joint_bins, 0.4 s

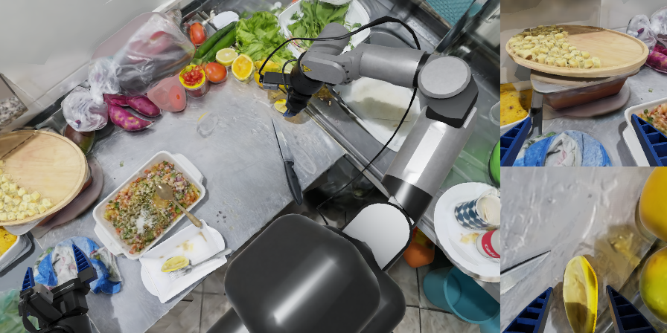R joints -86 -97 95 -96 70 -57 66, 379 -403 34, 16 13 -98, 59 -81 -1, 52. L joints -2 17 38 -136 -123 -70 -67, 434 321 163, 93 -24 -28, -25 -97 1, 102. Camera 123 -4 959, 20 -19 -96, -69 -73 0

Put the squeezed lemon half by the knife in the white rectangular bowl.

130 129 129 128 128 132 127 0 128 128 128 128 128 128 128 255
